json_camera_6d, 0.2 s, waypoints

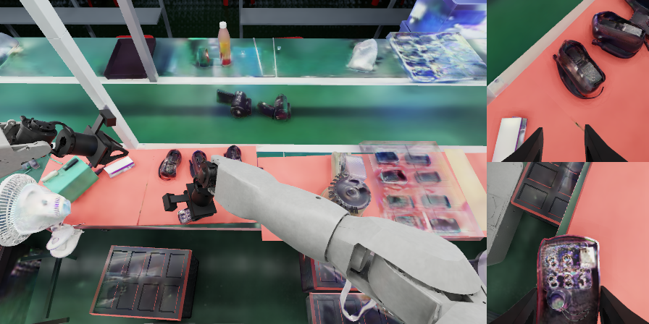R -155 155 745, -41 60 69, -35 -80 49, 45. L -357 -34 706, 43 8 90, 69 61 -39, 31. Camera 766, 0 -53 -85
{"right": {"position": [-0.155, 0.155, 0.745], "rotation": [-0.844, 0.040, -0.534, -0.350, -0.796, 0.494], "gripper": 0.045}, "left": {"position": [-0.357, -0.034, 0.706], "rotation": [0.578, -0.790, -0.206, 0.693, 0.608, -0.388], "gripper": 0.031}}

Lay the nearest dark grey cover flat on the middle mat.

{"right": {"position": [-0.138, 0.155, 0.751], "rotation": [-0.885, -0.087, -0.457, -0.188, -0.831, 0.523], "gripper": 0.026}, "left": {"position": [-0.355, -0.036, 0.706], "rotation": [0.578, -0.791, -0.199, 0.693, 0.605, -0.391], "gripper": 0.032}}
